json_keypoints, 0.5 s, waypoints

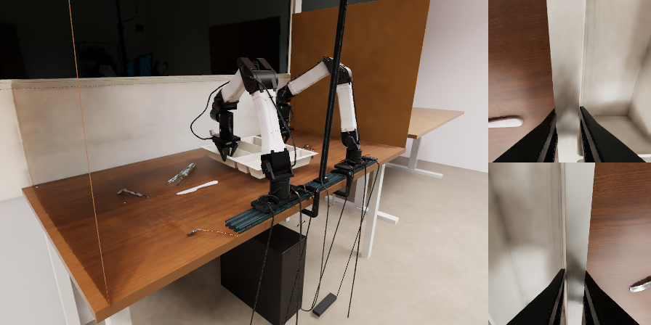R 318 -143 73, 7 -1 -100, -13 -99 0, 20. L 355 164 67, 5 -3 -100, -11 -99 3, 24. Camera -530 913 428, 69 -66 -31, -69 -72 0
{"right": {"points": [310.3, -142.4, 192.9, 321.0, -123.2, 73.2, 315.8, -163.0, 73.1]}, "left": {"points": [348.9, 168.1, 186.7, 352.4, 142.4, 67.6, 357.3, 185.6, 66.3]}}

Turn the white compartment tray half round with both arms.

{"right": {"points": [340.6, -144.2, 202.4, 350.2, -124.4, 83.2, 356.9, -158.4, 83.1]}, "left": {"points": [280.3, 164.4, 200.3, 295.9, 147.1, 80.9, 288.3, 185.6, 80.8]}}
